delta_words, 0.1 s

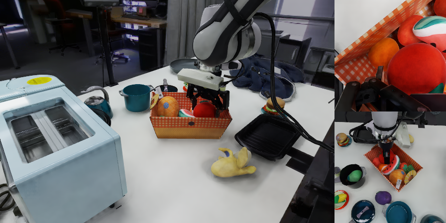R 137 390 630, 1 100 0, -79 1 61, 88. Camera 454, 0 52 86, 100 0 0

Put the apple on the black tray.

R left 1 down 1 tipaway 0 close 4
